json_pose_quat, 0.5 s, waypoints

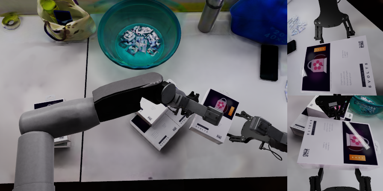R 326 -330 142, 45 62 -65, 87 -48 14, 70. L 389 -205 156, 4 -57 -82, -83 44 -35, 0. Camera 147 -9 1021, 32 -1 -95, -2 -100 0
{"right": {"position": [0.326, -0.330, 0.142], "rotation": [0.155, -0.766, -0.486, -0.391], "gripper": 0.070}, "left": {"position": [0.389, -0.205, 0.156], "rotation": [0.125, 0.453, -0.839, 0.273], "gripper": 0.000}}

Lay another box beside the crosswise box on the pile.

{"right": {"position": [0.316, -0.290, 0.148], "rotation": [0.164, -0.759, -0.451, -0.440]}, "left": {"position": [0.375, -0.188, 0.158], "rotation": [0.112, 0.417, -0.867, 0.250]}}
